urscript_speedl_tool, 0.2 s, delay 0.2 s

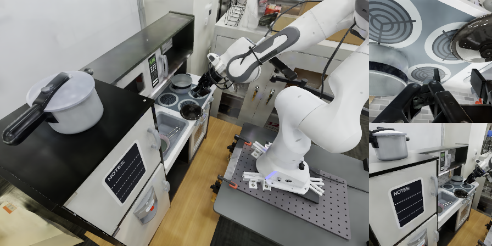R 59 610 740, -61 79 1, -3 0 -100, 46. Camera 691, 0 75 66, 100 0 0

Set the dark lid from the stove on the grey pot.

speedl(in_tool([0.019, 0.037, 0.065, 0.04, -0.04, 0.00]), a=5)
rq_move(123)
